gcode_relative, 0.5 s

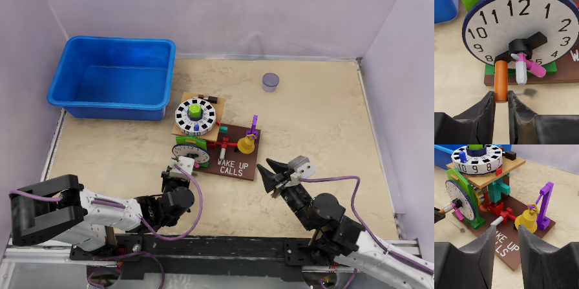R 190 -133 210, 83 55 6, 55 -83 -1, 24. L 221 105 77, 95 -10 -29, -15 -98 -13, 14. Camera -158 -1 963, 47 0 -88, 2 -100 2

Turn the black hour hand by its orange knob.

T1 G91 G1 X0.0 Y0.0 Z0.0 A0.0 B0.0 C0.0 S24.1
T2 G91 G1 X-0.3 Y-0.2 Z1.1 A0.0 B0.0 C0.0 S0.0
